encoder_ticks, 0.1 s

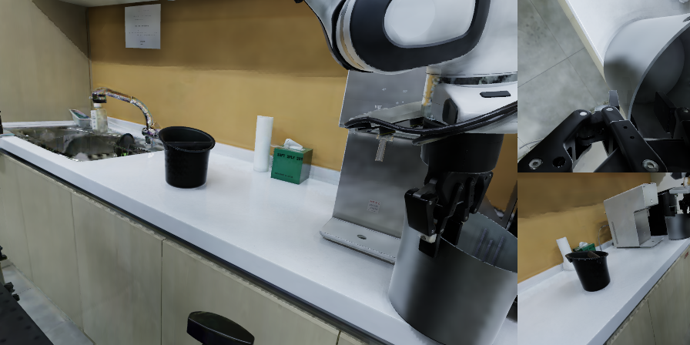R joints -28 22 -22 -106 20 137 57, 462 -502 143, 18 -10 -98, 86 -47 20, 40. Camera 45 -467 310, 82 50 -28, 55 -83 11
1724,2297,1799,838,2279,3611,2691,40

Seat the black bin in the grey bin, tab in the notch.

1737,2257,1785,854,2249,3553,2713,40
